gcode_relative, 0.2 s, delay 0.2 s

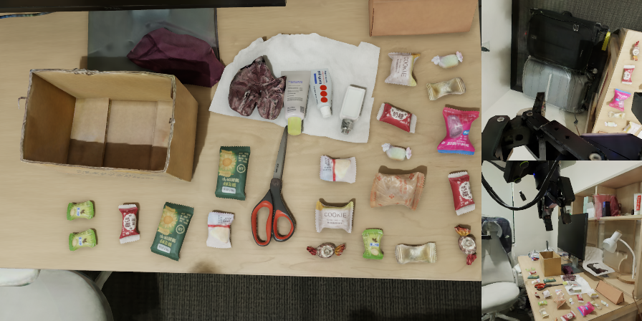R 396 -216 419, 9 -24 -97, 0 97 -25, 88. Camera 469 132 868, 19 12 -97, -14 -98 -15

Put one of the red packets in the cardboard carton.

G91 G1 X19.7 Y-4.4 Z-71.6 A-2.2 B4.7 C-0.4 S88.3
